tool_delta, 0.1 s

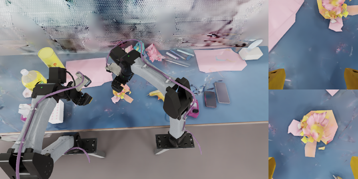R -67 688 416, -24 96 13, 49 1 87, 92. L -258 677 338, 34 86 39, 77 -1 -64, 71. Camera 851, 0 88 47, 100 0 0

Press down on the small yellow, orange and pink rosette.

R505500486500506499501 L500500500500500500501
